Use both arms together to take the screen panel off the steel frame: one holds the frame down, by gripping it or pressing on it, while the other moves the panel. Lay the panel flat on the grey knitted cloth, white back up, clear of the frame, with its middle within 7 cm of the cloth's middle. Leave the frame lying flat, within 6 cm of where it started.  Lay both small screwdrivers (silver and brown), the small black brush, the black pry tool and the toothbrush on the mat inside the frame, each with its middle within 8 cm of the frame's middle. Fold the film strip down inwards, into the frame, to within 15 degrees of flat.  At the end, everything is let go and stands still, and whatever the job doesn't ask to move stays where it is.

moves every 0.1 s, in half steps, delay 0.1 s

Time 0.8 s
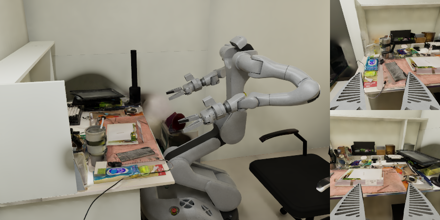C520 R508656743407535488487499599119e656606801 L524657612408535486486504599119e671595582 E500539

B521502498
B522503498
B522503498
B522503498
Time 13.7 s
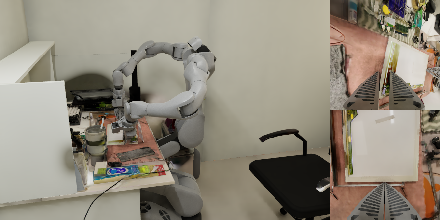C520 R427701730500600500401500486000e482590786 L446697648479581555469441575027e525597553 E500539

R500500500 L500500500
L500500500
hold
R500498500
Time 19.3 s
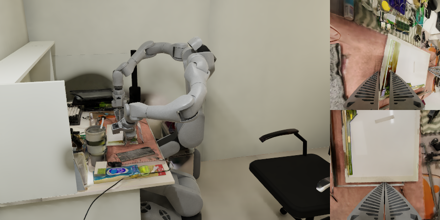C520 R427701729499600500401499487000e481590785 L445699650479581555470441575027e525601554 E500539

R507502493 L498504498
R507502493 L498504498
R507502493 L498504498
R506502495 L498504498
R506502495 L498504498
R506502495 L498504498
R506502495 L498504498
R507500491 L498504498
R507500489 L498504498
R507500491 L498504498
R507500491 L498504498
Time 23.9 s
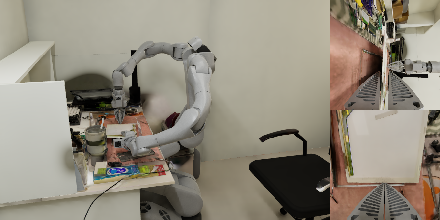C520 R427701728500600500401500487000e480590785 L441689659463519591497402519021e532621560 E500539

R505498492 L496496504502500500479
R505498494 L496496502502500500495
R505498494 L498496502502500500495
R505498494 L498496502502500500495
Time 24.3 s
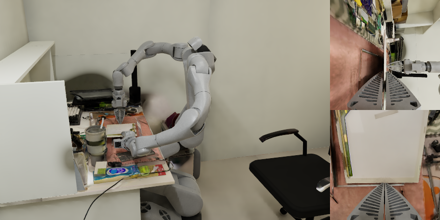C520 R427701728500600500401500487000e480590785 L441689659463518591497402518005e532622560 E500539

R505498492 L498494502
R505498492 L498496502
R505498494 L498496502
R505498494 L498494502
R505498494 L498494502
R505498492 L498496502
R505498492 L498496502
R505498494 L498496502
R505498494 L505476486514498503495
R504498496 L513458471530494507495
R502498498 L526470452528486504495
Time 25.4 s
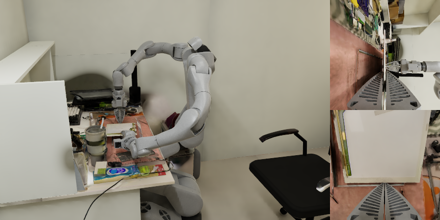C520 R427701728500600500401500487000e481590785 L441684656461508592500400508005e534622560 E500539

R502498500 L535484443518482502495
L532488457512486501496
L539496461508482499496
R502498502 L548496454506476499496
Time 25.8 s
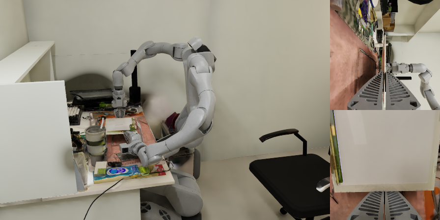C520 R427701728500600500401500486000e481590785 L446681647450498587502400499003e542619558 E500539

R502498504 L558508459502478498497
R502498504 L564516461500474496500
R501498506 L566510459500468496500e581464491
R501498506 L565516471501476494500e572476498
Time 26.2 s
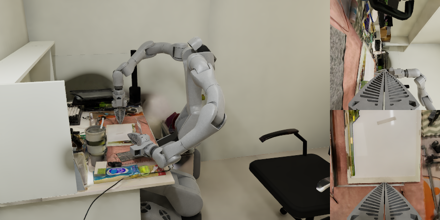C520 R427701728500600499401500486000e481590785 L455679637435496576504400499000e553614555 E500539

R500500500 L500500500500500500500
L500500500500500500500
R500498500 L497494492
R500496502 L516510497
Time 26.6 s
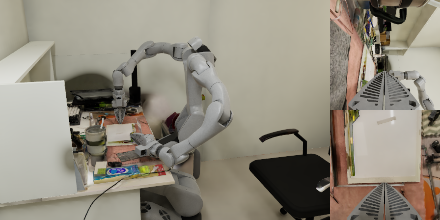C520 R427701728500600499401500486000e481590785 L458681637432497574503400499000e558612555 E500539

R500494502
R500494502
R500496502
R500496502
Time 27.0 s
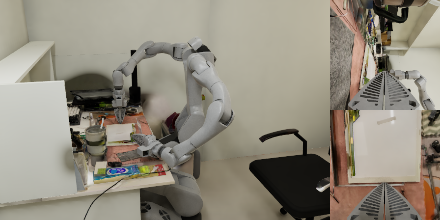C520 R428701728500600499401500486000e481590785 L458681637432497574503400499000e559612555 E500539

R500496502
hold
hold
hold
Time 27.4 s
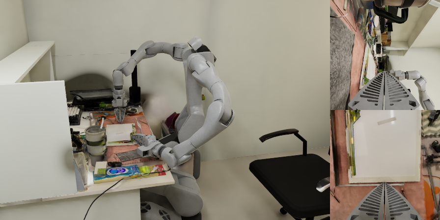C520 R428700728500600499401500487000e481590785 L458681636432497573503400499000e557609554 E500539

hold
L494504505489504493514
R500502500 L487508511475508484508
R500504500 L492512519470512479511
R500504500 L500520524470514477505e491434489
R500504502 L504526524468514475511e510458495
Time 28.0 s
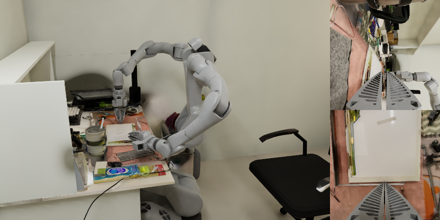C520 R428700728500600499401500487000e481590785 L452680638437519575493402518011e553597552 E500539

R500504504 L510528521470512473508
R498504504 L510528523472512474511
R498502504 L504524522472514476508e488484499
R500502504 L498520522470514477506e474486500
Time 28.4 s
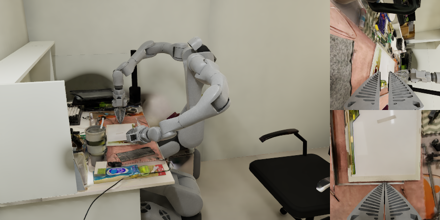C520 R427701729500600500401500487000e482590786 L453686641449546573478411540024e552590551 E500539

R499502506 L480502518471512484500
R498500504 L478506518469514483500
R498500504 L481516514467514483500
R498500504 L459496513465514487500
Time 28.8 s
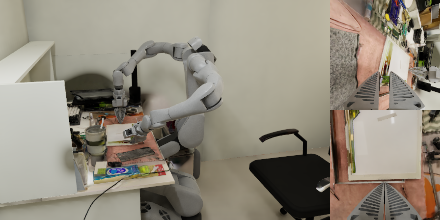C520 R428701730500600500401500487000e482590786 L454693644462565566468424557026e545590551 E500539

R498500506 L445486515461516487500e447608506
R498500504 L444482523463518485500e427620514
R498500504 L445474535469520487500e406598522
L447470532476516494500e406556524
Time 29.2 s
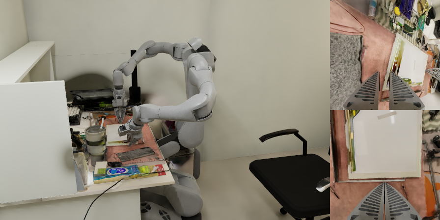C520 R427701731500600500401500487000e483590787 L452697644476581554464441572026e538600552 E500539

L448468520488510503500
L467486509496504502500
L486500505
L492504503504502502500e486474497
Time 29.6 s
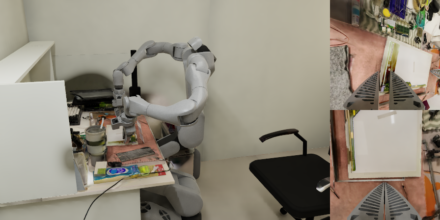C520 R427701731500600500401500487000e483590787 L445694647480585549467448579026e527606555 E500539

R498500498 L496508502508502505500e495466492
R498500496 L485504487505500506500
R501500494 L495510492508500505500
R500500496 L501512494
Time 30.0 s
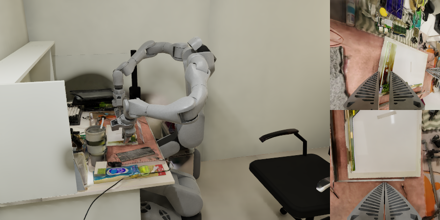C520 R427701731500600500401500486000e483590787 L444695649478581555469441575026e527603554 E500539

L503510492
L501506494
L498504496
L498504496
L498504496
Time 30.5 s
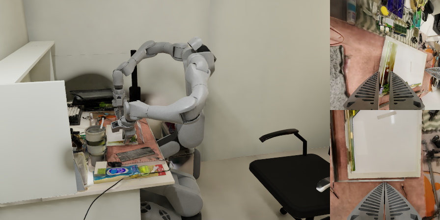C520 R427701731500600500401500486000e482590787 L445696648478580555469440574026e528603554 E500539

L498502498
hold
hold
R501502494 L500502496
R501500490 L500504496
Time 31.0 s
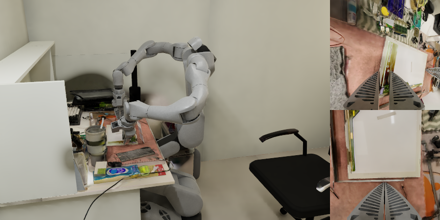C520 R427701731500600500401500487000e482590786 L445696648478581555469441575026e528603554 E500539

R503500490 L500504496
R503500492 L502504496
R501500490 L502504494
R501500490 L502504494498500500500
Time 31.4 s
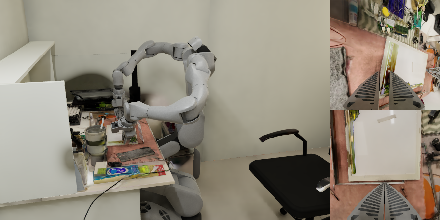C520 R427700729500600500401500487000e481590786 L445697647478581555470441575026e528603554 E500539

R501502494 L500504496
R500504496 L502504496
R500506498 L502502496
R500506500
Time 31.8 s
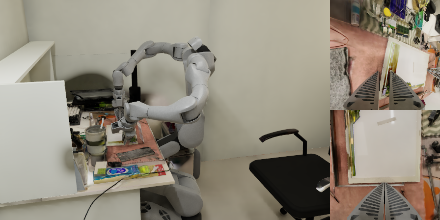C520 R428701728500600500401500486000e481590785 L445697646478581554470442575026e528603554 E500539

R500506502
R500506502
R500500500 L500500500
hold
R500498500
hold
R500502500
R500506500
R500504500
R500504502
R500504502
R500504502
R500504502
R500504502
R500504502
R500504502
R500504502 L500504502
R500504502 L499506506
R500504502 L499506506
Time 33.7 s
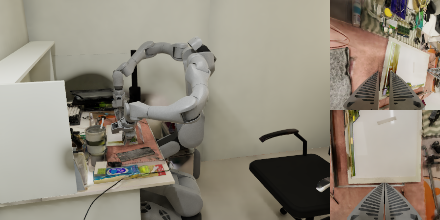C520 R428701728500600500401500487000e481590785 L445697646478581554470441575026e528603554 E500539

R500504502 L500506504
R500504502 L500506500
R500504502 L500506500
R500504502 L500506500
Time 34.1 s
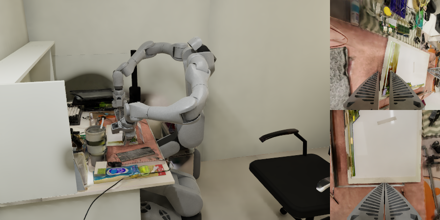C520 R428701728500600500401500487000e481590785 L445698647478581554470441575026e528604554 E500539

R500504502 L500506502
R500504502 L500506502
R500504502 L500508502
R500504502 L500508502
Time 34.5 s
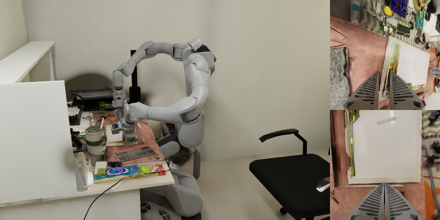C520 R428701728500600500401500487000e481590785 L445699647478581554470442575026e528604554 E500539

R500504502 L500506502
R500504502 L500506502
R500504502 L502506502
R500504502 L502506502
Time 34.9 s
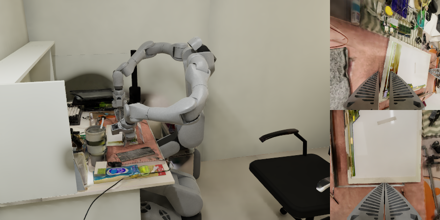C520 R428701728500600500401500487000e481590785 L445699647478581554470441575026e527604554 E500539

R500504502 L500500500
R500504502
R500504502
R500504502
R500504502
R500504502 L500502500
R500504502 L500504500
R500504502 L500504500
R500504502 L500504500
R500504502 L500504500
R500504502 L500504500
R500504502 L500504500
R500504502 L500504500
R500504502 L500504500
R500504502 L500504500
R500504502 L500504500
R502504498 L500504500
R502504496 L500504500
R502504494 L500504500
R503504492 L500504500
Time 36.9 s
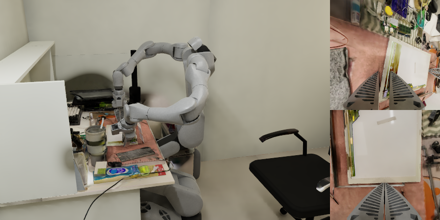C520 R427701727500600500401500487000e480590784 L445699647478581554470441575026e527604554 E500539

R505504490 L500504500
R505504490 L500504500
R507504491 L500504500
R507504493 L500504500
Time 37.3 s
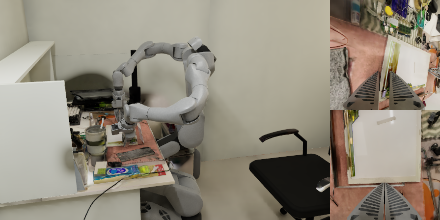C520 R427701726500600500401499487000e480591784 L445699647478581554470441575026e527604554 E500539

R506504495 L500504500
R506504497 L500504500
R504504496 L500504500
R504504496 L500504500
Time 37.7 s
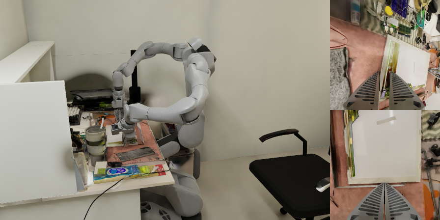C520 R427701725499600500401499487000e479591783 L445699647478581554470441575026e527604554 E500539

R506504497 L500504500
R506504497 L500504500
R506502497 L500504500
R506502497 L500504500
R506504497 L500502500
R506504497 L500498502
R506502497 L498496502
R506502497 L498494502
R504504498 L499490506506500502500
R504504498 L499486506512500505500
R504504498 L501488506516500505500
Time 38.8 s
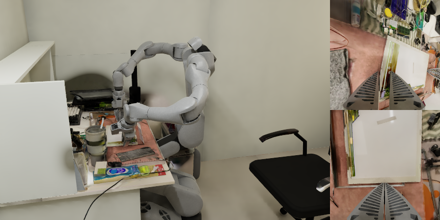C520 R427701725499600500401499487000e479591783 L444698646476579556471439573028e529604554 E500539

R506504497 L503490506520500506500
R506502497 L505490508521502508500e524510498
R506502497 L507490511522502506500e526518500
R506504497 L515498513524502504500
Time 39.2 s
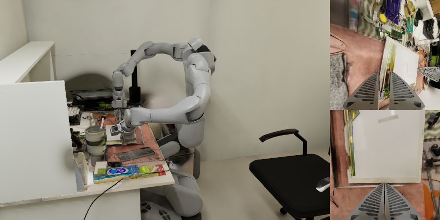C520 R427701725499600500401499487000e479591783 L443695646472570566474429565028e533603553 E500539

R506504497 L511492515527500508500
R506502497 L509486517529500508500
R506502495 L510486519529502508500e519538508
R506504495 L504484518529502510500e517548511
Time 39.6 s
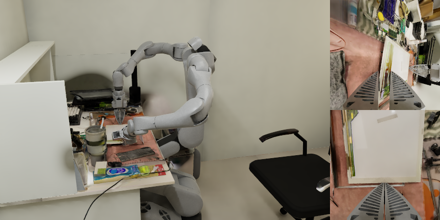C520 R427701726499600500401499487000e479591783 L442693647468555577481417552028e536607553 E500539

R506504495 L510492521531502509500
R506502495 L506492519529502512500
R506502497 L498490518527502516500
R506504497 L496490522525502514493
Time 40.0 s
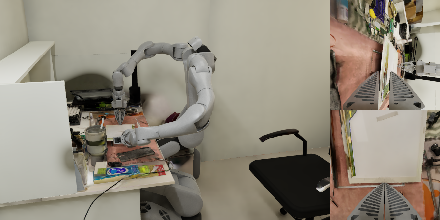C520 R427701725499600500401499487000e479591783 L443691650464536586490407535028e538615556 E500539

R506504497 L496490526521500510493
R506504497 L492488519515500507500
R506502497 L493492515510500505500
R506502497 L491494513508500503500
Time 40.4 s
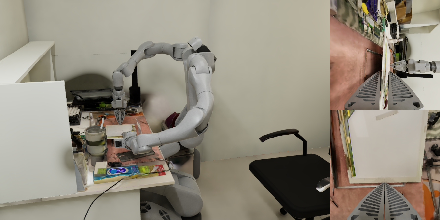C520 R427701725499600500401499487000e479591783 L442690653463525590495403525021e537621558 E500539

R504504496 L493494513508500503500
R504504496 L493494511508500503500
R506504497 L495494512506500502500
R506502497 L495494512506500502500
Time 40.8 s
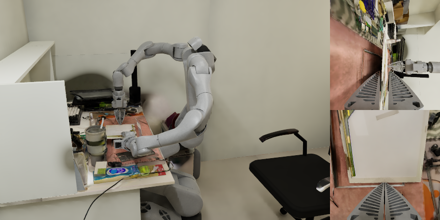C520 R427701725499600500401499487000e479591783 L441690655463520591496402520021e536623560 E500539

R504502496 L495494512
R504504498 L495496508504500500479
R504504498 L496496504502500500479
R504502498 L498496502502500500495
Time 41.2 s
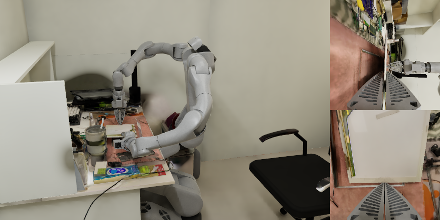C520 R427701725499600500401499487000e479591783 L441689656463518591496402518005e535624561 E500539

R506502499 L500496502500500500495
R506504499 L500496502500500502495
R504504498 L500496502
R504502498
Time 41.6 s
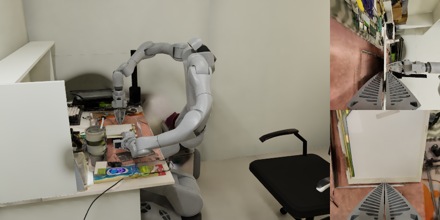C520 R427701725499600500401499487000e479591783 L441689656463518591496402518005e535624561 E500539

R506504499
R506504499
R504502498
R504502498
R504504498
R506504499
R506504499 L507482487516498503495
R504504498 L512464471530494505495
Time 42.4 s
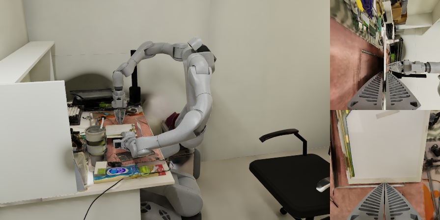C520 R427701725499600500401499487000e479591783 L441687656462514592498401514005e537625560 E500539

R504504498 L524474452526486504495
R506504499 L537486443518482504495
R506504499 L536500457510486501495
R504504498 L541502461506482499495
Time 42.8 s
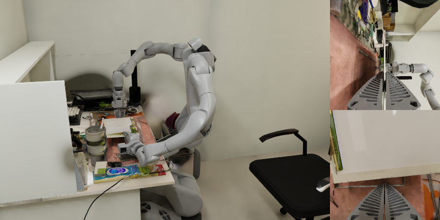C520 R427701725499600500401499487000e479591783 L446683646454500589500400500005e544624559 E500539

R504504498 L548498456504474500495
R506504499 L556508461502478498495
R506504499 L567514465502476494495
R504504498 L563504461502470496495
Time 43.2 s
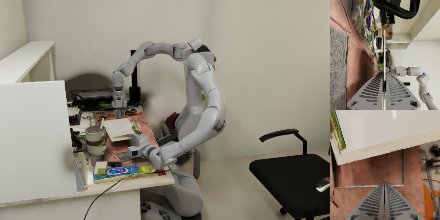C520 R427701725499600500401499487000e479591783 L453681637439497579502400498005e558619557 E500539

R504504498 L562512475500476496495e582478503
R506504499 L566514479500474496495e591484514
R506504499 L568510474502466496495
R504504498 L555512485502476496495
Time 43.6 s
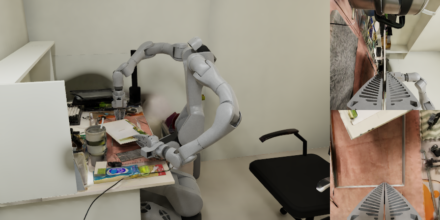C520 R427701725499600500401499487000e479591783 L464681631424497565502400498005e575614559 E500539

R504506502 L555510487500476496495
R503506506 L558500481500468500495
R503506510 L570504482500460498495
R503508512 L568502484500460498495
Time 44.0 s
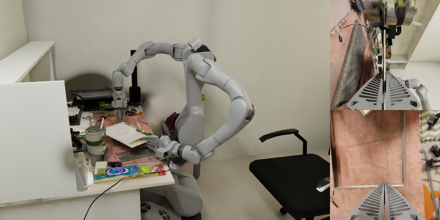C520 R427701725500600499401499487000e480591784 L475682628412498547501400499005e591613566 E500539

R503508516 L561500485500460500495
R502508520 L559498485500460500495
R502508522 L553496486500458500495
R502508524 L551496488500458500495
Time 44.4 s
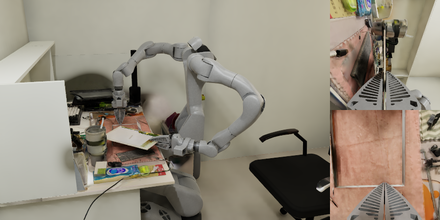C520 R427701726500600498401499486000e480591784 L487683626402499522501400499005e607613579 E500539

R502508524 L547496490500458502495
R500500500500500500500 L500500500500500500495 B500500500
R500500500 L500500500500500500495
R501502494 L506494505
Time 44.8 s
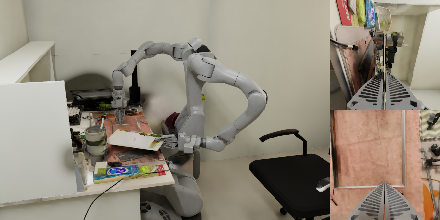C520 R427701726500600498401499486000e480591785 L491683625401499510501400498005e615614589 E500539

R501502494 L506494502500494502495
R501502494
hold
hold
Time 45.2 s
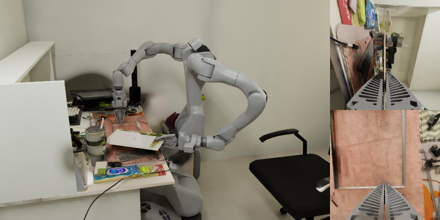C520 R427701725499600498401499486000e480591784 L492683625400499507501400498005e615614589 E500539

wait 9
R500504502
hold
R500502504
R499500508
R499498510
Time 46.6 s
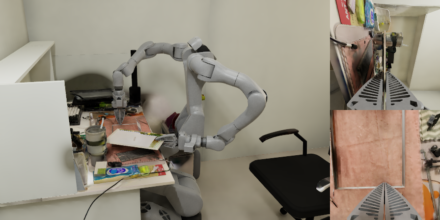C520 R427701725500600498401499486000e481591785 L492683625400498507502400498005e615614589 E500539

R499498512
R499498514
R499502512
R497506512
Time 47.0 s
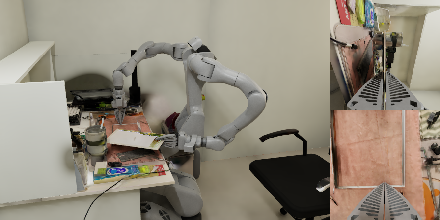C520 R427701727500600498401499486000e481591785 L492683625400498507502400498005e615614589 E500539

R497508512
R499506514
R501506516
R501506516
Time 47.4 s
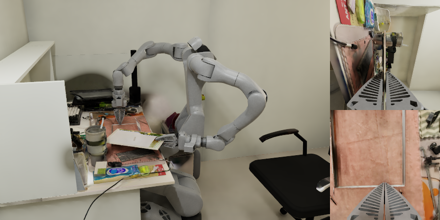C520 R427701727499600497401499486000e482591786 L492683625400498507502400498005e615614589 E500539

R501502514
R503500514
R503498512
R500500500
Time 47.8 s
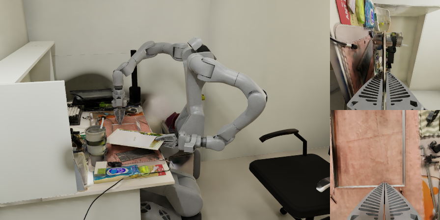C520 R427701728499600497401499486000e482591786 L492683625400498507502400499005e615614589 E500539

R500500500
hold
hold
hold
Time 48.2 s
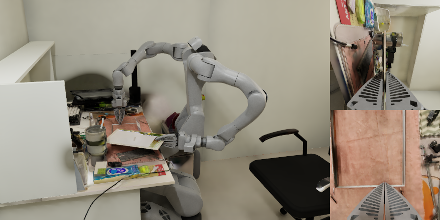C520 R427701728499600498401499486000e482590786 L492683625400498507502400499005e616615592 E500539

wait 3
L516504499500486500495
L530510501500472500495
L536514499500464500495
L537516495500464500495
L532528497500468500495
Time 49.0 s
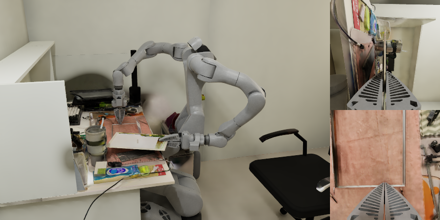C520 R427701728500600498401499486000e482590786 L498685625401498486502400499005e619619604 E500539

L524538500498474500495
L512526499500486500495
L504524498
L502528498
